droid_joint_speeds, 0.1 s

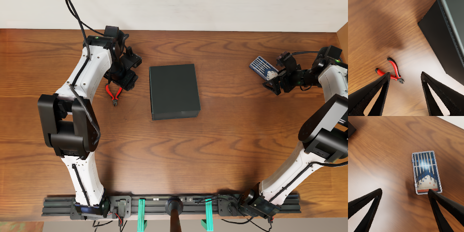R joints -29 129 103 -50 -33 -61, 469 -404 74, 42 39 -82, 63 -78 -4, 87. L joints -7 125 105 -65 6 27, 445 186 80, 8 -10 -99, -58 -81 3, 59. Camera 64 27 790, 33 -4 -94, -2 -100 3

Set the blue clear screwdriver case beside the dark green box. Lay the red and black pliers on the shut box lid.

[-0.08, 0.63, 0.97, -0.37, -0.07, -0.18, 0.01, 0.09, 0.04, 0.12, -0.33, -0.13, -1.06, 0.36]
